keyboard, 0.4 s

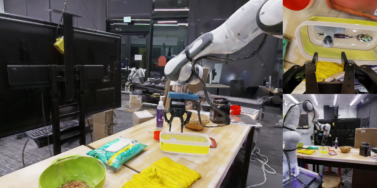R 179 321 810, -5 96 -29, 100 4 -6, 49. Camera 420, 1 18 98, 100 -3 0

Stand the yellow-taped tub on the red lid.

> d4 s8 i3 q15 j2
